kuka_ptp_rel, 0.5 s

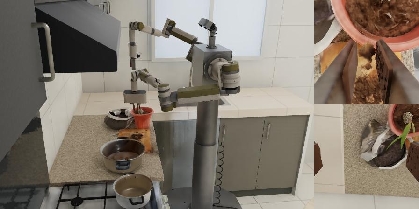R joints 23 41 -94 -73 -106 42, 476 -399 420, 0 -1 -100, -9 100 -1, 84. L joints 9 102 -61 -91 67 27, 466 -151 169, -4 -38 -92, -99 13 -1, 17. Camera 511 1776 912, -9 -93 -34, -100 10 0

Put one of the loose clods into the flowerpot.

L: PTP_REL {A1 5.24, A2 8.16, A3 9.78, A4 3.63, A5 -2.56, A6 2.39}
L: GRIP(0.0)
